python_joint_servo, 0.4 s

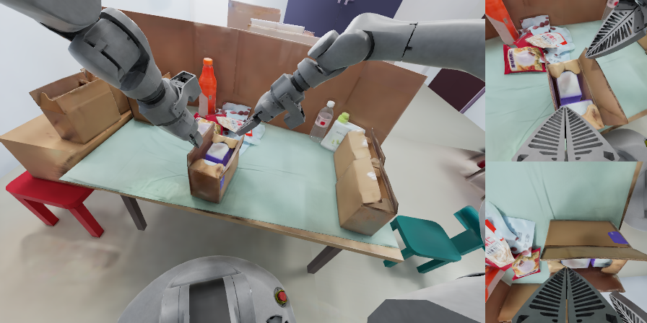R joints 68 -63 -123 -104 -106 39 -32, 574 -147 214, 27 50 -82, -88 48 0, 0. L joints -82 35 134 -119 -135 28 21, 517 -5 216, 38 -35 -86, -68 -74 0, 0. Base. Head -15 45. Camera 45 11 603, 68 -24 -69, -22 -97 12
right.servo_j([1.182, -1.094, -2.144, -1.811, -1.845, 0.683, -0.556])
right.gripper.move(0.000)
left.servo_j([-1.429, 0.616, 2.344, -2.069, -2.349, 0.480, 0.366])
left.gripper.move(0.000)
base.move(0.000, 0.000, 0.000)
head.move(-0.255, 0.780)

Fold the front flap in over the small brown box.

right.servo_j([1.206, -1.161, -2.168, -1.865, -1.882, 0.689, -0.570])
left.servo_j([-1.426, 0.652, 2.360, -2.034, -2.208, 0.522, 0.223])
base.move(0.000, 0.000, -0.001)
